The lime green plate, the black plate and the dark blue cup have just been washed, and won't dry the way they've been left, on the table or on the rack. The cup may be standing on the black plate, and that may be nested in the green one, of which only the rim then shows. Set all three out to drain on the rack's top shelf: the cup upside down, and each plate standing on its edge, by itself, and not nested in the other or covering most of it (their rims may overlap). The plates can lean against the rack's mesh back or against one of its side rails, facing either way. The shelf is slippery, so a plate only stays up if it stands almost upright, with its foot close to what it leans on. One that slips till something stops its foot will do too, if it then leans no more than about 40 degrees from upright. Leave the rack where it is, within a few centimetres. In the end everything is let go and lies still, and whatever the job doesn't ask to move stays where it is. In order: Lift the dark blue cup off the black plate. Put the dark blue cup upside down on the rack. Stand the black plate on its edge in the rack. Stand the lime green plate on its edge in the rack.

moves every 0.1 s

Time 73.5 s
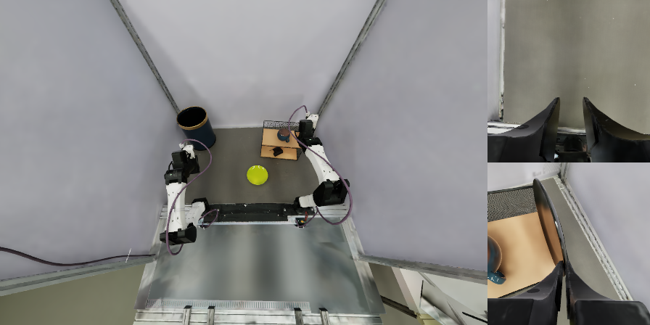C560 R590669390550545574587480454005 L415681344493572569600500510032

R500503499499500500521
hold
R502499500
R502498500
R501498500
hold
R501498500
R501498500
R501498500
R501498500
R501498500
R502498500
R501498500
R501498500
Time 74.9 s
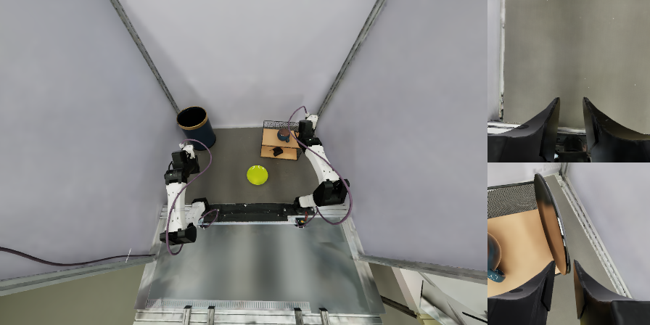C560 R590670390549546574587480455026 L415681344493572569600500510032

hold
hold
hold
R493492490
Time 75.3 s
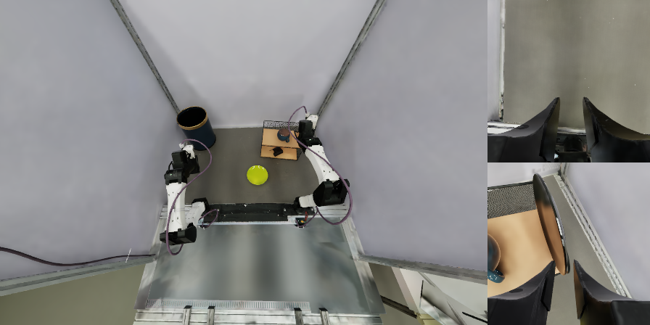C560 R590670390550546573587479455026 L415681344493572569600500510032

R485486478
R474488470498498498500
R465490466497496496500
R468494469497496495500
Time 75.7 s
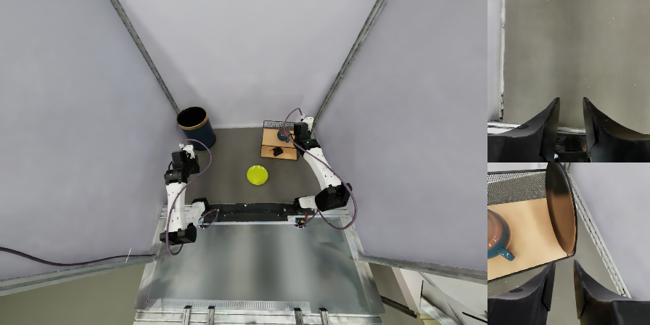C560 R582667383547547575588476459026 L415681344493572569600500510032

R470507473494496493500
R472517475491496492500
R470525475489495490500
R480522479491497492500
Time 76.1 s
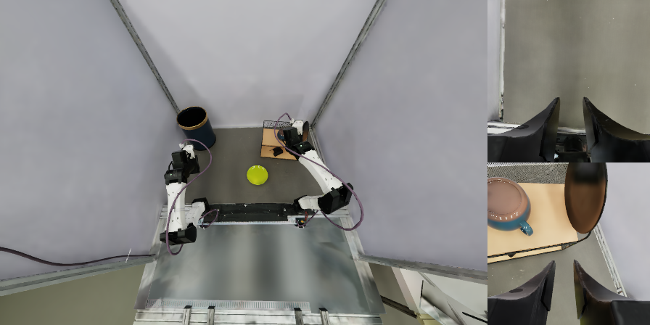C560 R572669378545547576589470466026 L415681345493572569600500510032

R480524480491497491500
R478526481490496491500
R471530479489494489500
R477527483490495491500
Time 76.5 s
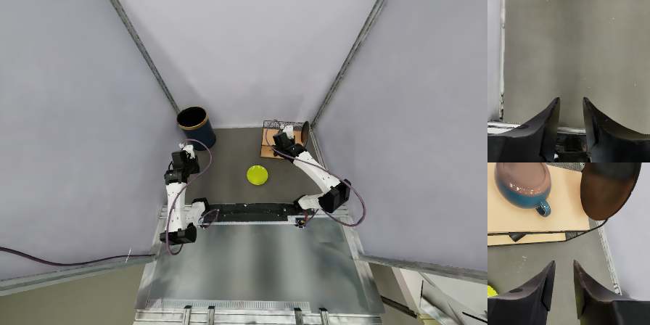C560 R561674373542550576589460477026 L415681345493572569600500510032

R480528482490496490500
R480527482490496489500
R473530479489494488500
R467533478488492487500
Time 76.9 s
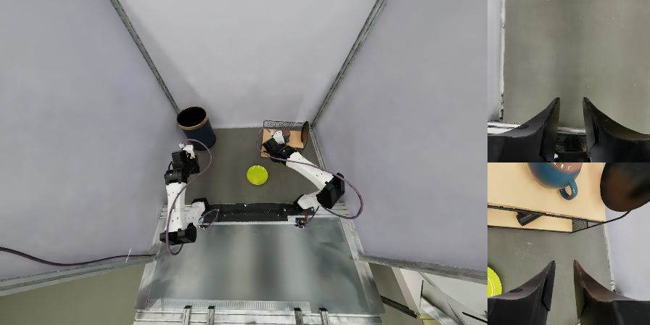C560 R553680369541553575587453486026 L415681345493572569600500510032

R470532478489492487500
R472528478491493487500
R473526479492492487500
R472526479492492487500
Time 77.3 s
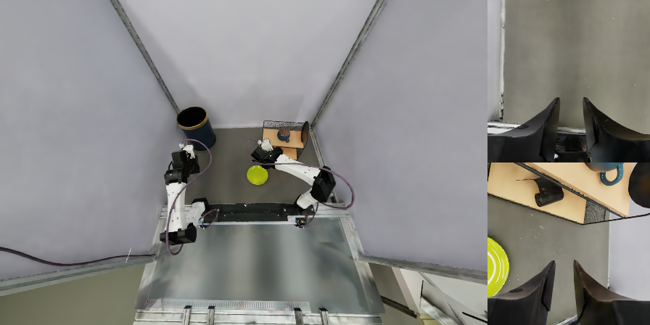C560 R540691363538557573581441503026 L415681345493572569600500510032

R472524480492492487500
R472524480493492487500
R472523480493492487500
R474522480494492487500
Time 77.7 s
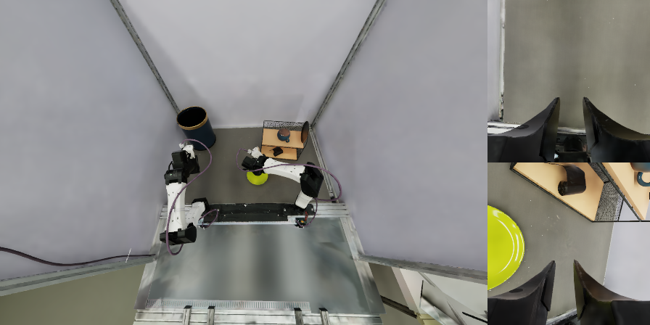C560 R529700357537559572572433517026 L415681345493572569600500510032

R474522480493492487500
R475523479493491487500
R474524479493491487500
R475526477492491487500
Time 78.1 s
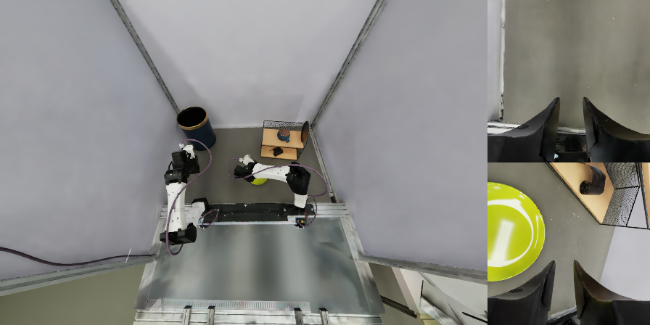C560 R519708352536559572562427528026 L415681345493572569600500510032

R475527476492491487500
R476528475491491487500
R486519480493494490500
R487520479492494490500
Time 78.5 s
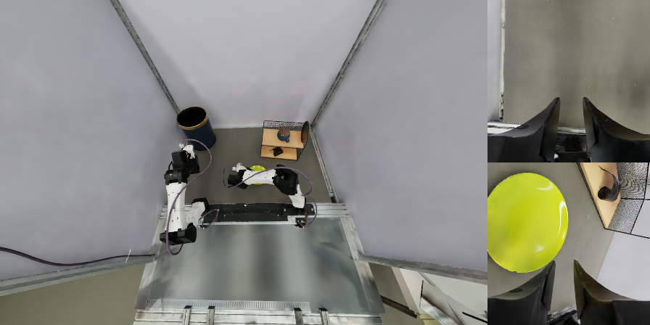C560 R510716346535559573552423538026 L415681345493572569600500510032

R486521477491494489500
R482524475490493488500
R486522477491494488500
R492519478491495488500
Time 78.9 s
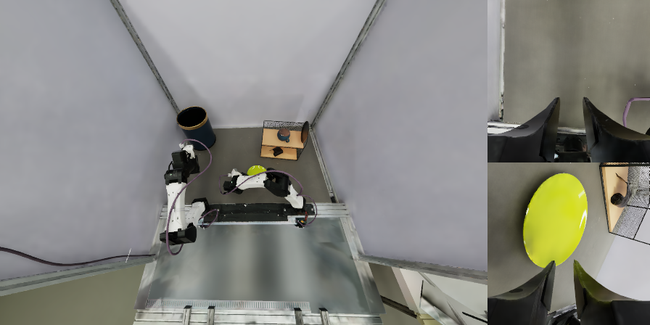C560 R503723341534560572543422545026 L415681345493572569600500510032

R496514482492496489500
R496512483493496490500
R497511483493496490500
R499510484493496490500
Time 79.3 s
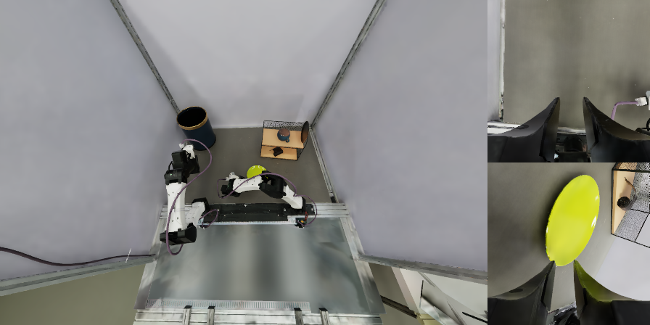C560 R500727338534561572539422548026 L415681345493572569600500510032

R500507486494497490500
R502506488494497491500
R503505489494497491500
R504506488494497491500
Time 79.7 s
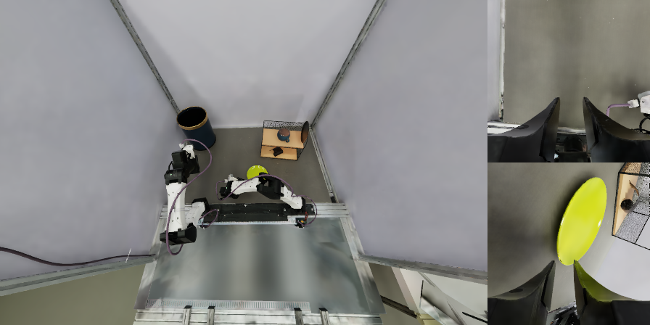C560 R497730336534562571536422551026 L415681345493572569600500510032

R503506489494497491500
R504504490495497491500
R506502491495498491500
R507500492496498492500
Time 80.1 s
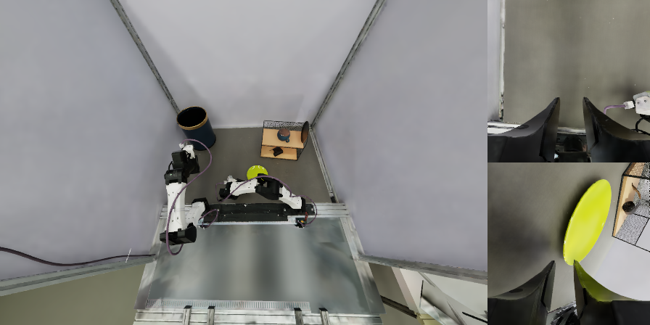C560 R496731335534562571533422552026 L415681345493572569600500510032

R507499493496499493500
R508499493496499493500
R508499493496499493500
R507500494496499493500
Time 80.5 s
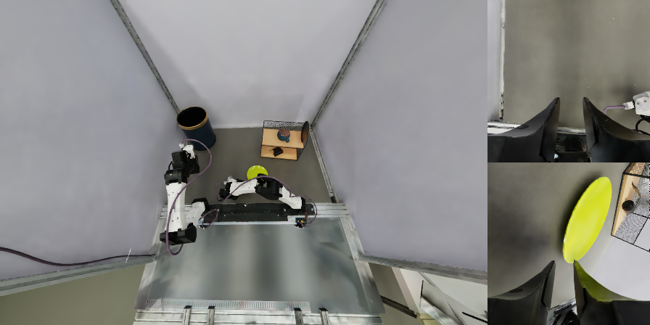C560 R497731334536562570531422554026 L415681345493572569600500510032

R505500496497499495500
R503500498498500497500
hold
hold
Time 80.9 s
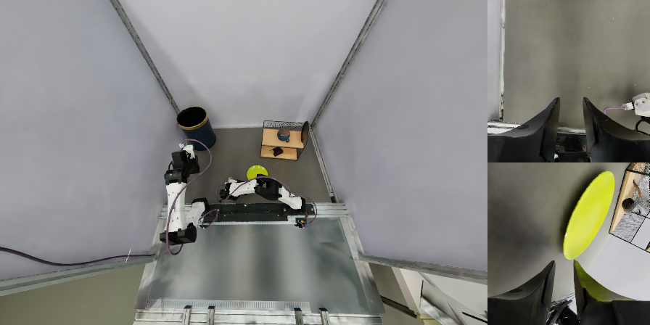C560 R498731333538562569527422556026 L415681345493572569600500510032

hold
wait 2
R503506504500501499500
R506512507500502497500
R506512506500502497500
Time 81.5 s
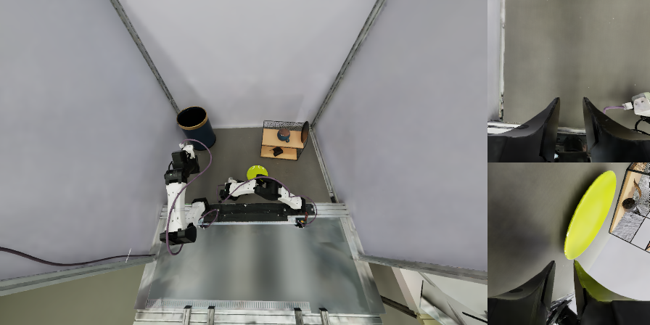C560 R498732333539562568526422556026 L415681345493572569600500510032

R505510507500502498500
R504506508501503499500
R505503511501504501500
R506504513501505501500
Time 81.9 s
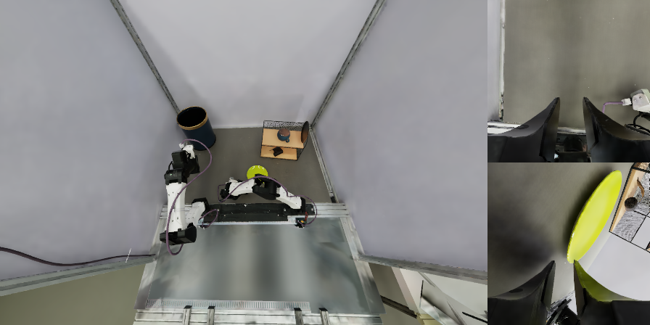C560 R500734335542561567525421556026 L415681345493572569600500510032

R507504514501505500500
R505504511501504500500
R504504510501503500500
R503503509501503501500
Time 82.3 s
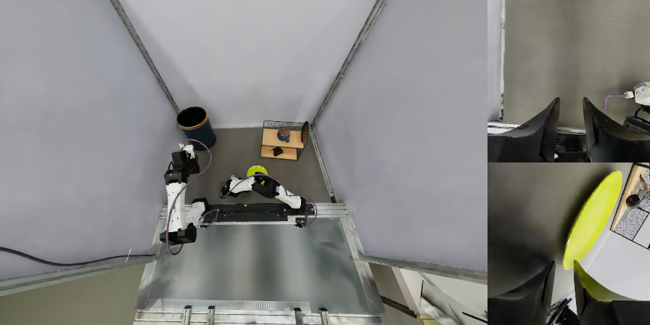C560 R502735338545561565527421555026 L415681345493572569600500510032

R504502510501503501500
R504503511501504501500
R503503510501503501500
R502502508
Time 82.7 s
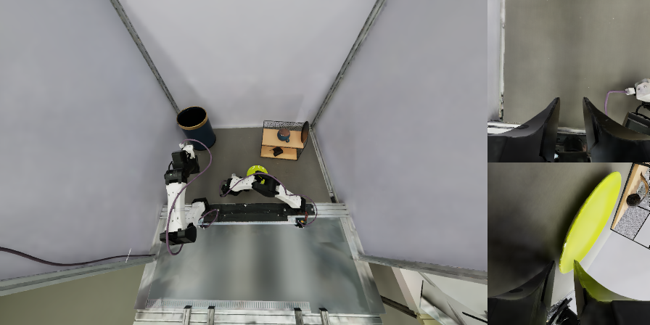C560 R503735340547561564528421555026 L415681345493572569600500510032

R501502505
R500502504
R500502504
R500502503
R500502503
R499502502
R499502502
R499502502
R499502502
R499502502
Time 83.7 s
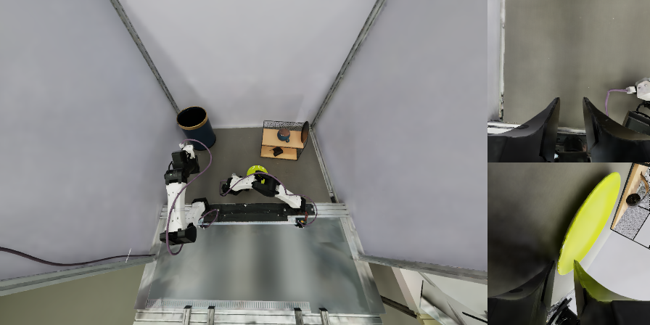C560 R503735340547561564528421555026 L415681345493572569600500510032

R499502502
R500501501
hold
hold
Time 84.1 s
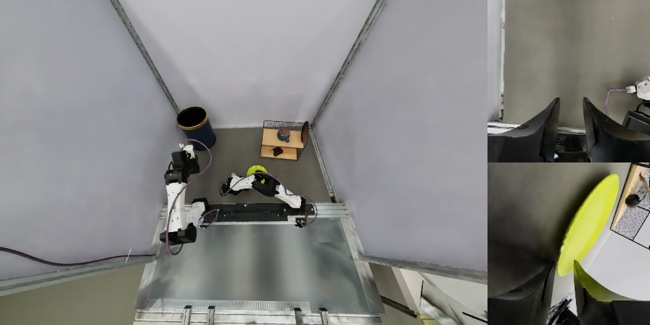C560 R503735341547561565528421554026 L415681345493572569600500510032

hold
R499504498500500500474
R498506496500499499474
R500504496499499498484
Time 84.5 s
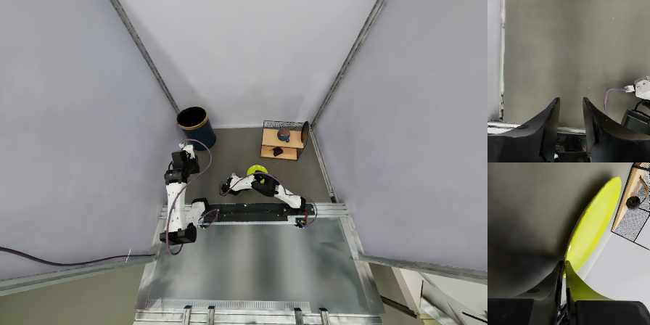C560 R502737341546560566529420553005 L415681345493572569600500510032

R501501495
R502501495
R502501495497501499500
R502501495497501499496
R502501495
R502501495
R502501495
R502501495
R502500496
R502500496
R501500496
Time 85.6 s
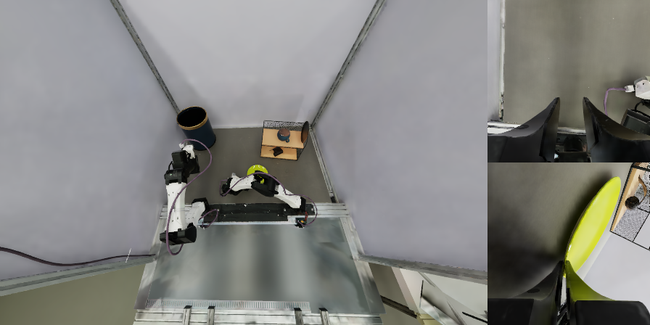C560 R502737341546560566528420553005 L415681345493572569600500510032

R501500496
R501501497
R501501497
R500501498
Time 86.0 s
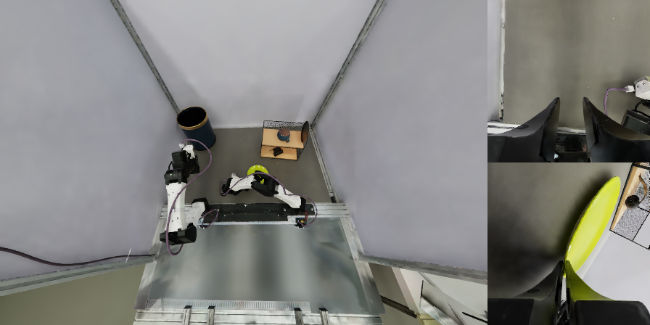C560 R502737341547560565528420553005 L415681345493572569600500510032

R500501498
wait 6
R498486497504496500496
R497472495509493500496
R498458497512492503496
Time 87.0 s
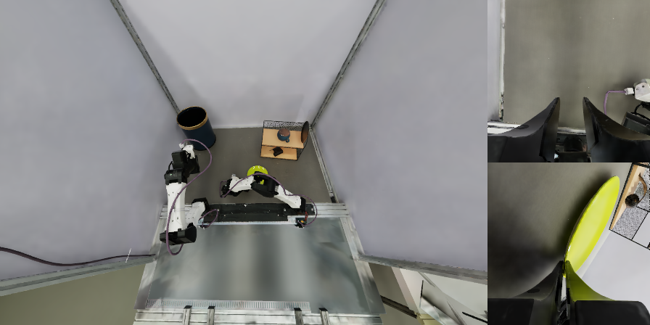C560 R502736340547559566526420554005 L415681345493572569600500510032

R499446503515493506496
R502435515514497514496
R505428525515501520497
R509421529514503524498
